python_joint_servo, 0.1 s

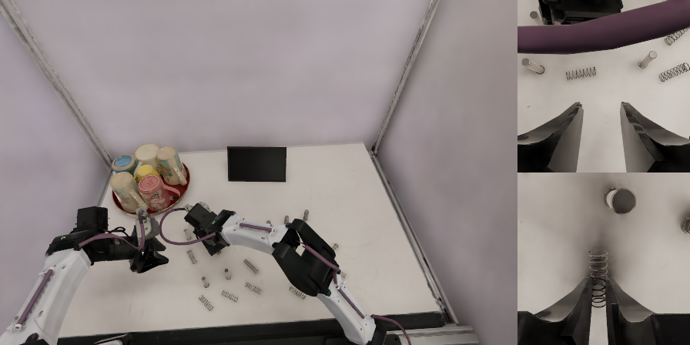R joints 54 130 102 -34 9 16, 317 101 17, 39 27 -88, 58 -81 1, 14. L joints 9 69 52 -52 54 65, 241 222 149, 28 -78 -55, -94 -35 3, 37. Camera -105 -46 859, 66 -1 -75, -5 -100 -3
right.servo_j([0.938, 2.273, 1.773, -0.600, 0.162, 0.274])
right.gripper.move(0.014)
left.servo_j([0.150, 1.204, 0.904, -0.906, 0.946, 1.129])
left.gripper.move(0.037)

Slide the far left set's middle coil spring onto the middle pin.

right.servo_j([0.909, 2.180, 1.709, -0.610, 0.110, 0.170])
right.gripper.move(0.000)
